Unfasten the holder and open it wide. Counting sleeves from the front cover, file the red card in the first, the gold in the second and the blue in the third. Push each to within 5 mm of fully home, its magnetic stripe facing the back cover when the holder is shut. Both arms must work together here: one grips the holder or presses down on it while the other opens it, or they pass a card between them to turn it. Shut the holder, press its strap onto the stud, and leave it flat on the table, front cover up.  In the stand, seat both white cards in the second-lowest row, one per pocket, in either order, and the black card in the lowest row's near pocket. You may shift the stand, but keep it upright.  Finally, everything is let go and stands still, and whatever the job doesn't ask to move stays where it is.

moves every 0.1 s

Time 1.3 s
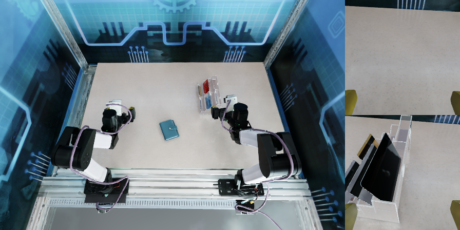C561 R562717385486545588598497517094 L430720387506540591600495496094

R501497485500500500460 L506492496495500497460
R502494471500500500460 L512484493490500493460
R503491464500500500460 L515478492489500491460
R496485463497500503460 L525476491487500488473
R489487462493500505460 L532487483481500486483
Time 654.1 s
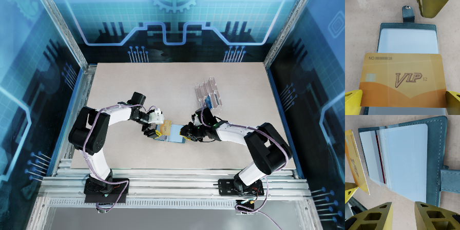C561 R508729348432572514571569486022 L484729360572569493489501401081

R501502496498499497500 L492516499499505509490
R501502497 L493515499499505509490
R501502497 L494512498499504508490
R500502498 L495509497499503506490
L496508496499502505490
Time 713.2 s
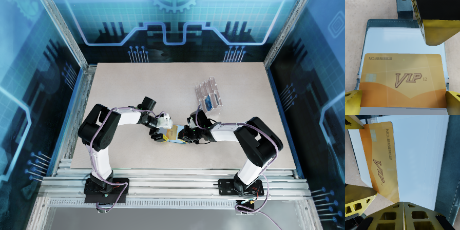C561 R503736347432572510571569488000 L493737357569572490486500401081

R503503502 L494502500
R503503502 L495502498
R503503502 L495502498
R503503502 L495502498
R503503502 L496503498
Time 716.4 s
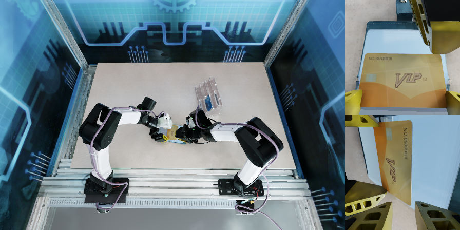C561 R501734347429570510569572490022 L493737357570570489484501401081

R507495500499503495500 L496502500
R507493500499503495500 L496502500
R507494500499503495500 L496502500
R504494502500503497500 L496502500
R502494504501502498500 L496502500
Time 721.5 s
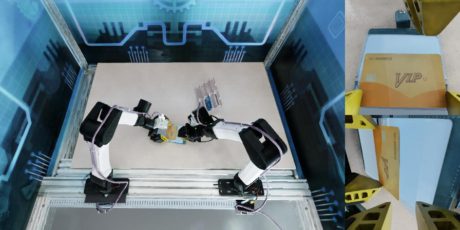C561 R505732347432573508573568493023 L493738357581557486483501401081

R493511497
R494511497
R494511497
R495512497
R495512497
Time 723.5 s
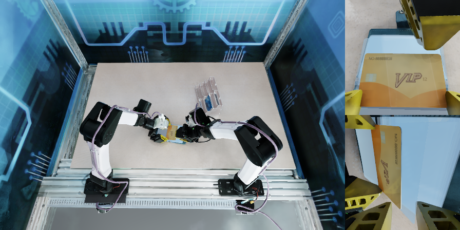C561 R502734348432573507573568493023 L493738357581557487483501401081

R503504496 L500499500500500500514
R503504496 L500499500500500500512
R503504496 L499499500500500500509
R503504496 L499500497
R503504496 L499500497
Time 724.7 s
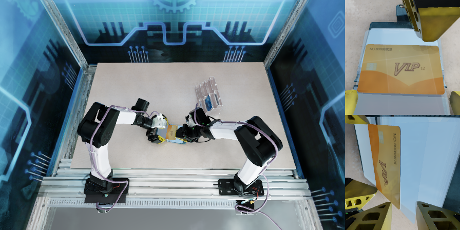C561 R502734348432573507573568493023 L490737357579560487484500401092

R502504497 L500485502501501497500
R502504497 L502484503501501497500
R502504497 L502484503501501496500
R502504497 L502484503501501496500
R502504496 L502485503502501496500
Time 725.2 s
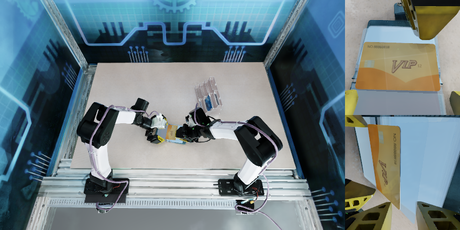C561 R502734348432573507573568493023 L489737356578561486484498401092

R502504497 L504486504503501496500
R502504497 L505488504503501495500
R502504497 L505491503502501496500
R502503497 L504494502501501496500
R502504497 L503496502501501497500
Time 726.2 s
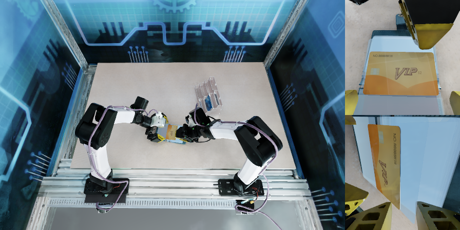C561 R502734348432573507573568493023 L490733357580558486483500401092

R502504497 L500500501495495502460
R502504497 L500500501489489504460
R502503497 L500499501483484506460
R502503497 L500499501480481507461
R502503497 L499502500478480509470
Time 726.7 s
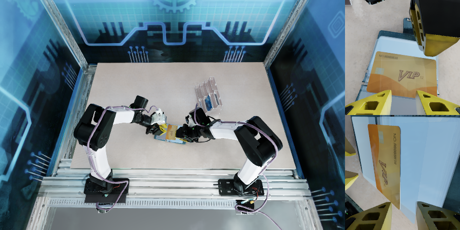C561 R502734348432573507573568493023 L490731358581558488495487401020

R502504497 L498504499477479510489
R502504497 L498505499476478511500
R502504497 L498505498475478511500
R502503497 L499506496475479511500
R502504497 L500507495474479511500
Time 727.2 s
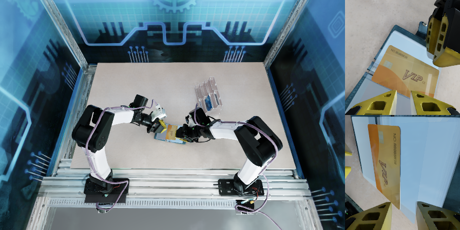C561 R502734348432573507573568493023 L489731360579561491519463409015

R502504497 L500508496474479511500
R502503497 L500507497475479512500
R502504497 L500507497475479512500
R502504497 L500508496475479512500
R502504497 L499509496475479512500
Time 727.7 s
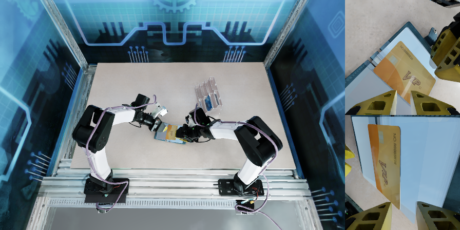C561 R502734348432573507573568493023 L489731360575565491541443428015

R502504497 L499510496474479512500
R502504497 L499510496474479512500
R502504497 L499512495474479512500
R502504497 L498514493473479513500
R502503497 L497516492473479513500
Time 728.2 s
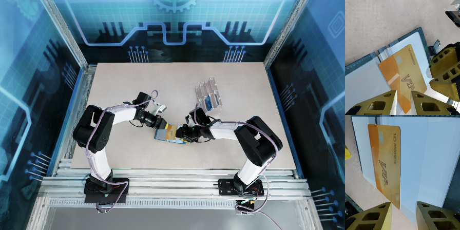C561 R502734348432573507573568493023 L489730361573568490558432455015

R502504497 L497517493473479514500
R502504497 L497519493472479514500
R502504497 L497520492478484512500
R502504497 L497521491484489511500
R502504497 L496521490488494509500
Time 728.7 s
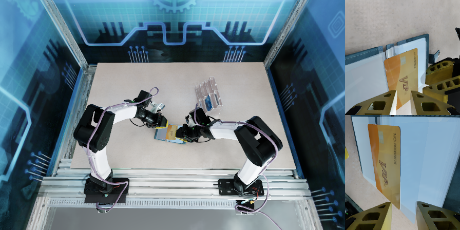C561 R502734348432573507573568493023 L489730361571570489568429480015

R502504497 L497521491491496509500
R502504497 L497520491492497508500
R502503497 L497520492493498508500
R502504497 L498517493495499507500
R502503497 L498510496497499505500
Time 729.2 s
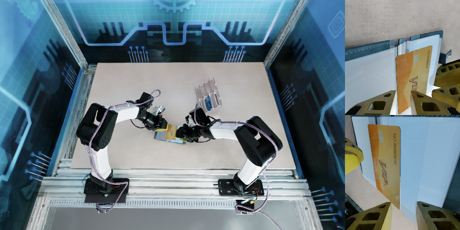C561 R502734348432573507573568493023 L489735359566573486572432486015

R502504497 L499504499
R502503497
R502504497
R502503497
R502504497
R502504497 L501501499
R502504497 L501502498
R502504497 L502504497
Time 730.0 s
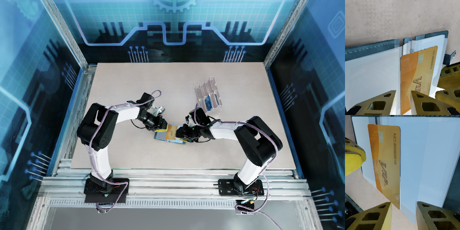C561 R502734348432573507573568493023 L489735359565575486574433487015

R502504497 L502505495
R502504497 L501505495
R502504497 L500505496
R502503497 L502505497
R502504497 L505505496
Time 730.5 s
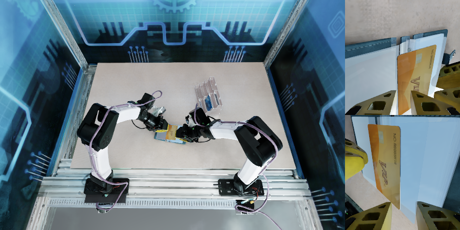C561 R502734348432573507573568493023 L490735358565575486574433487015

R502504497 L508505496
R502504497 L509505496
R502504497 L508505497
R502504497 L508504498
R502504497 L508503499
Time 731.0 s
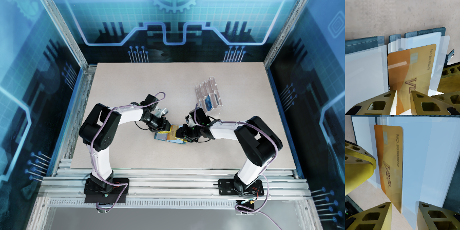C561 R502734348432573507573568493023 L493736356565575485574434487015

R502503497 L508503499
R502504497 L509502500
R502504497 L509501501
R502503497 L507501502
R502504497 L504501503
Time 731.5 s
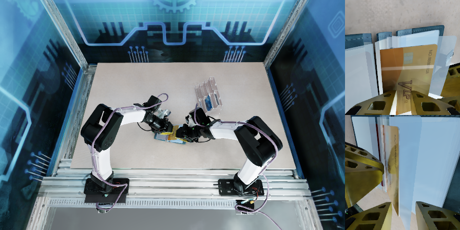C561 R502734348432573507573568493023 L496737355564575484574434488015

R502503497 L503500505
R502504497 L502500505
R502504497 L502500504
R502503497 L502499504
R502504497 L502499504
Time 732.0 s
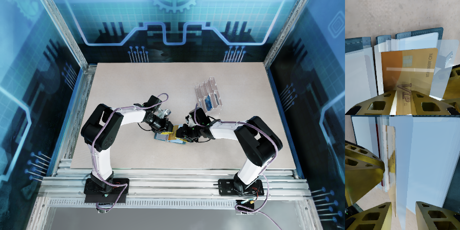C561 R502734348432573507573568493023 L496737356565575485574434488015

R502503497 L501500502
R502503497
R502504497
R502503497
R502504497
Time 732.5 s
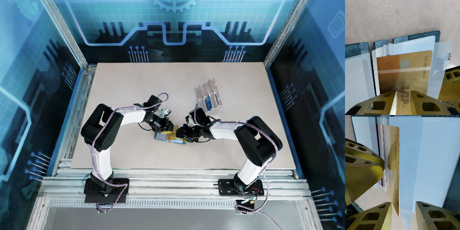C561 R502734348432573507573568493023 L496736356565574486573433487015

R502504497
R502504497 L499496499
R502504497 L498491499
R502504497 L498491499
R502504497 L498491499
R502504497 L493492500
R502504497 L489492501
R502504497 L488492501
R502504497 L487492501
R502503497 L485492501
R502503497 L485492501
R502503497 L486492500
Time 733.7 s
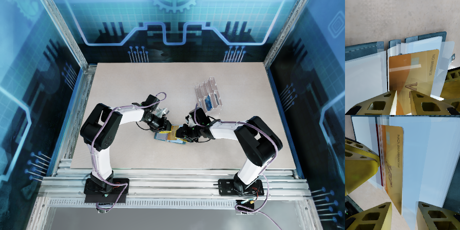C561 R502734348432573507573568493023 L494737357565575487574434488015

R502503497 L489494498
R502504497 L492497497
R502503497 L493497496
R502503497 L493497495
R502504497 L493497495
R502503497 L493497495
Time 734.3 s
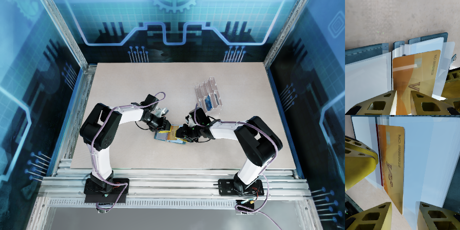C561 R502734348432573507573568493023 L493737358565575487574434487015

R502503497 L493496496
R502503497 L494496496
R502504497 L495496497
R502503497 L497496496
R502504497 L499496497
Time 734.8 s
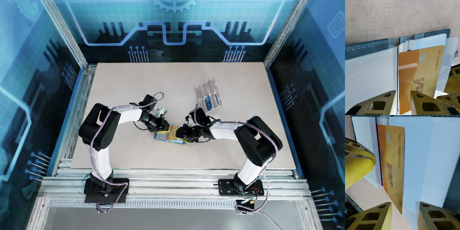C561 R502734348432573507573568493023 L491737357565575486574434487015

R502504497 L501496499
R502503497 L502496501
R502504497 L502497501
R502503497 L502497502
R502503497 L502497502
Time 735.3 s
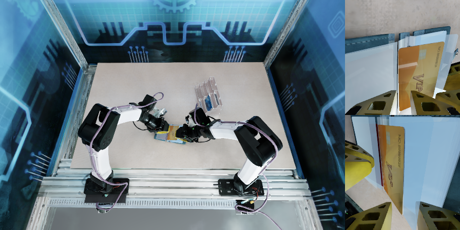C561 R502734348432573507573568493023 L491737357565575486574434487015

R502504497 L502498502
R502504497 L502498502
R502503497 L502498502
R502504497 L502499501
R502504497 L501499501
R502503497 L501499501
R502504497
R502504497
R502503497
R502504497
R502503497
R502503497
R502504497
R502504497 L502500501502500507500
R502503497 L503500501503500515500
R502504497 L501500502503499515500
R502504497 L500501501502499512500
R502504497 L494507500500498509500
R502504497 L493510500499497507500
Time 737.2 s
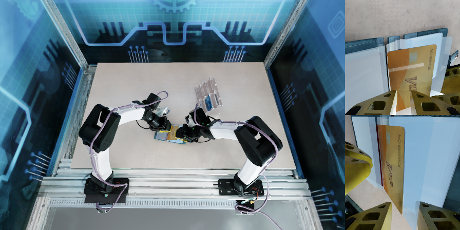C561 R502734348432573507573568493023 L492735357558580487578440483015

R502503497 L495510501499498506500
R502503497 L496511501499498505500
R503501497 L496513500499498505500
R503497497 L497514500499498505500
R503497497 L496515499499498505500
R502496498 L496515499499498505500
R502496498 L496515499499498505500
R502496498 L496514499499498505500
R502496498 L496514499499498505500
R502496498 L497514499499498505500
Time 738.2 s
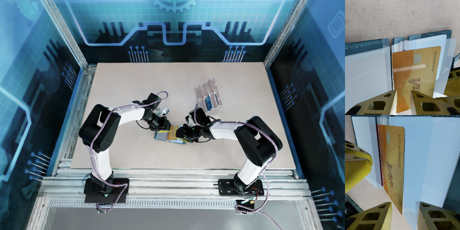C561 R502734348432573507573568493023 L492736358557581489580442484015

R502496498 L498513498499499504500
R502496498 L498511497498500503500
R502496498 L498507498
R503497497 L498505498
R505497497 L498504498
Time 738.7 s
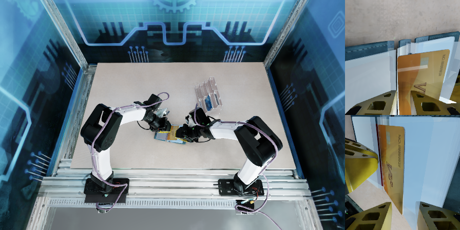C561 R502734348432573507573568493023 L492738358555583489581444485015

R506497497 L498504498
R507497497 L498503498
R507498497 L498503498
R507498497 L498503498
R507498497 L498502498
R507498497 L498502498
R508498497 L498502498
R507498497 L498502498
R507498497 L498502499
R507498497 L498502499
R507498497 L498502499
R507498497 L498502499
R506495497 L498502499
R505492498 L498502499
R505492498 L498502499
R505493498 L498502499
R505493498 L498502499
R505493498 L498502499
R505493498 L498502499
R505493498 L498502499
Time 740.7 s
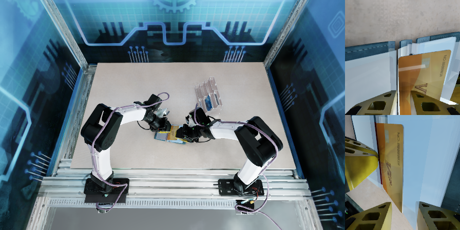C561 R503734347433574506573567492023 L492738358555583489581444485015

R504493500 L498502499
R502493502 L498502499
R499493505503500502500 L498502499
R497493506504500503500 L498502499
R497494506504500503500 L498501499
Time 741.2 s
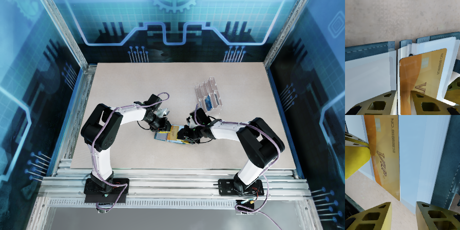C561 R504734345435576504575565490023 L492738358555583488581444485015

R497494507504501503500 L498501499
R497494506503501503500 L498502499
R497494506503501503500 L498502499
R497495506503500503500 L498501499
R497496505503500502500 L498501499
R497497503 L498501499
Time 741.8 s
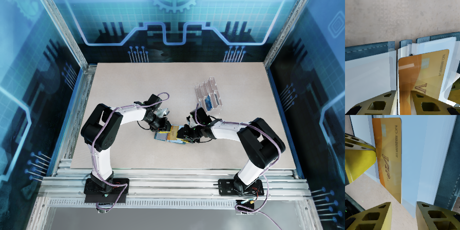C561 R504733346434575506574567492023 L492738358555583488581444485015

R498498501 L498501499
L498501499
L498501499
L498501499
L498501499
L498501499
R500503498 L498501499
R501506498 L498502499
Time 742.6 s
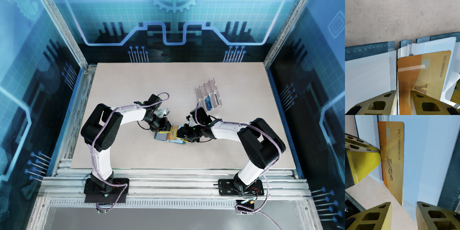C561 R504732347433574507573568493023 L492738358555583488581444485015

R501507498 L498501499
R502508498 L498501499
R502509497 L498501499
R502510497 L498502499
R502510497 L498501499
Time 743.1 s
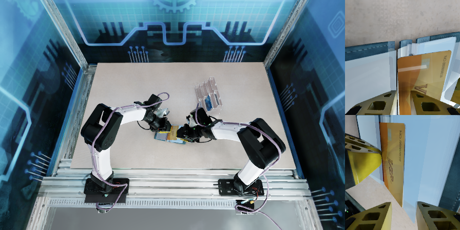C561 R504732347432573508573568494023 L492738358555583488581444485015

R502510497 L498501499
R502509497 L498501499
R502510496497500498500 L498501499
R502510496497500498500 L498501499
R502510496497500498500 L498501499
R502510496497500498500 L498501499
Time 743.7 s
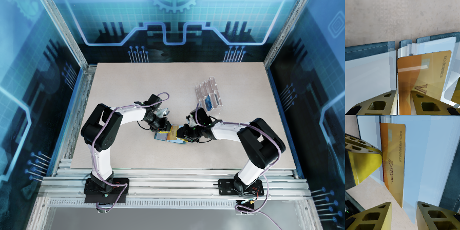C561 R503733347432573508573568494023 L492738358555582488581443485015

R502509496497500499500 L498501499
R502507497 L498501499
R501503499 L498501499
R501503498 L498501499
R501503498 L498501499
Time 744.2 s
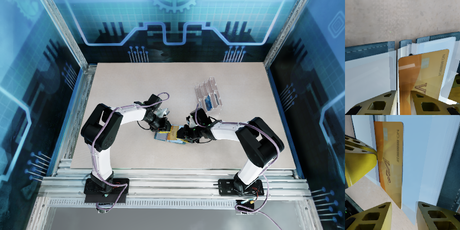C561 R504734347432573507573568493023 L492738358555582488581443485015

R501503498 L498501499
R502503498 L498501499
R502503498 L498502499
R502502498 L498501499
R502502498 L498501499
R502502498 L499500499
R502503498 L500499498
R502502498 L502499498
R502502498 L504499498
R502502498 L506500497
R502502498 L507500498
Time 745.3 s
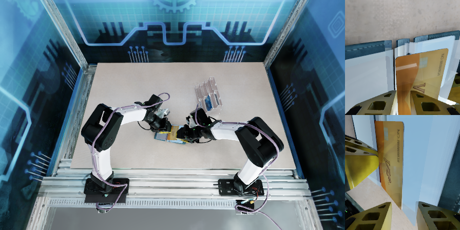C561 R503734347432573507572569493023 L493738357555582488581443484015

R502502498 L505499499
R502502498 L504499500
R501501499 L503499500
R501501499 L503499500
R501501499 L502499500
R501501499 L502499500
R501501499 L502499500
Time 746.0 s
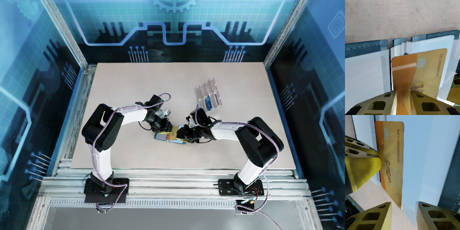C561 R503734347432573507572569493023 L493738357555582488581443485015

R501501499 L502499501
R501501499 L501498501
R501501499 L501498501
R501501499 L501498501
R501501499 L501498501
L502498500
R501501499 L503497500
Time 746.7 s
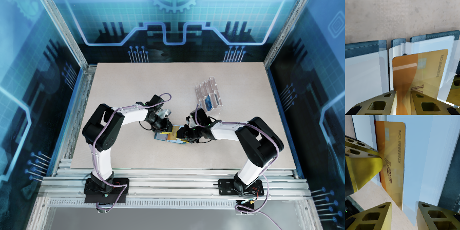C561 R503734347432573507572569493023 L494739357554583488582444485015

L504497500
L505496501
L504496501
L504496501
L504496501
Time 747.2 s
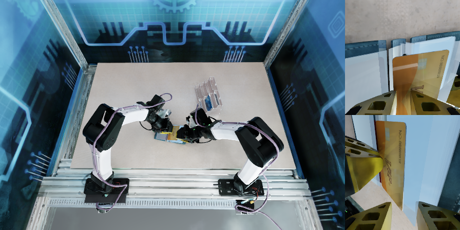C561 R503734347432573507572569493023 L494739357553584488583445486015

L504496500
L504496500
L504497501
L504497501
L504497500
L504497500
L503497500
L503497500
L503497500
L503497500
L503497500
L503497500
L503497500
L503497500
L503497500
L502498500
L502498500
L502498500
L501498500
L501498500
L500497501
L500496501
L500496501
L500496501
L501496500
L503496500
L505496500
L507496500
L506497500
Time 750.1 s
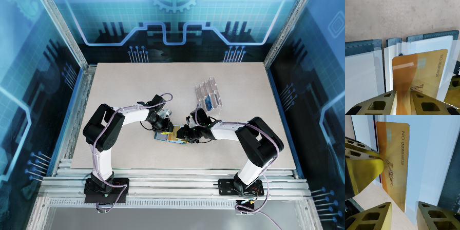C561 R503734347432573507572569493023 L495738356553584487582445486015

L506497500
L504498501
L504498501
L504498501
L504498501
L503498501
L503498501
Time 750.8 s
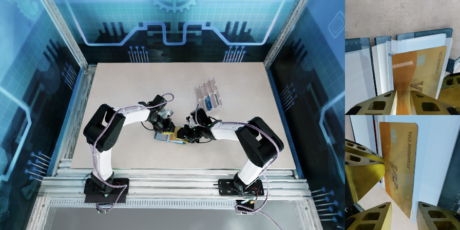C561 R503734346432573506572569493023 L497737355554583486582444485015

L499500503
L496501505
L496501505
L496501504
L496501504
L496501504
L497501503
L498501503
L498501503
L498501503
L498501503
L498501502
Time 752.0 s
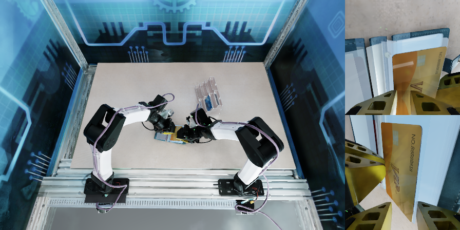C561 R504734346432573506572569493023 L497737355555583487581444485015

L498501501
L498502500
L498502500
L498502500
L498502500
L498502499
L498502499
L498502498
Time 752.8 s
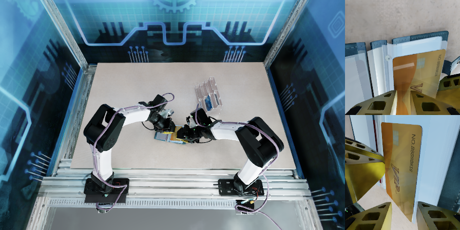C561 R504734346432573506572569493023 L497737356555583488581444484015

L493498500500500501540
L489493502499500501540
L483490502506504499540
R500500500500500500500 L500500500500500500540
L500500500500500500532
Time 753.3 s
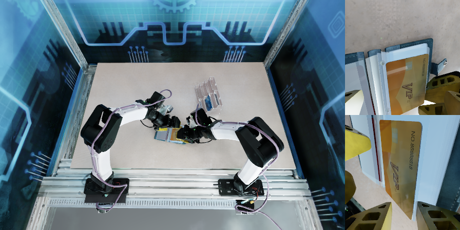C561 R504734346432573505572569492023 L498732360560580491578440483086

R500499500 L499506497498499502513
R500498500 L496510495497500503500
R500497500 L496511495497500504500
R500496501 L496511495498500504500
R500496501 L496511495497500504500
R500496501 L496511495497500504500
R500496501 L489504496497500503467
R500496501 L481498497497500503467
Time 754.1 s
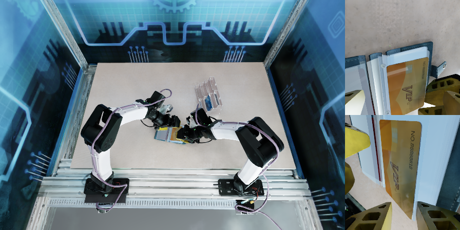C561 R504734346432573505572569492023 L497733360559581491579441484070

R500496501 L477493498504505501482
R500496501 L476487499512510498500
R500496501 L477484498518515495500
R500496501 L478481497522518494500
R500496501 L481479502525519492500
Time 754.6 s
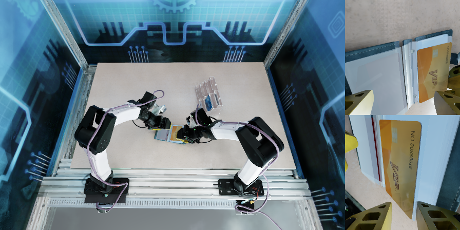C561 R504734346432573505572569492023 L486734360557582494578444472061

R500496501 L484477505527520491500
R500496501 L485477505528521490500
R500496501 L486477504528521490500
R500496501 L487477503528522489500
R500496501 L488477502528522488500
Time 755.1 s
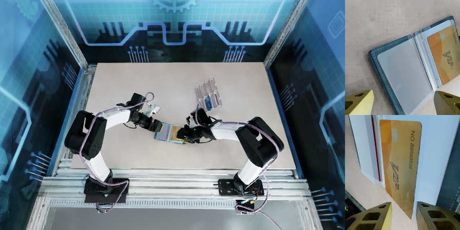C561 R504734346432573505572569492023 L477732362560580504568451445061

R500496501 L488476502529523488500
R500496501 L489477501529523488500
R500496501 L489476501529523488500
R500496501 L490477500529523488500
R500496501 L489477499529523488500
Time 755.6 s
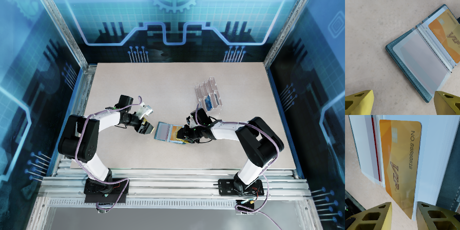C561 R504734346432573505572569492023 L468731363566574511552464423061

R500496501 L490478498530524488500
R500496501 L491478498529523488500
R500496501 L493478497527521489500
R500496501 L496478496524519490500
R500496501 L501480495518515491500
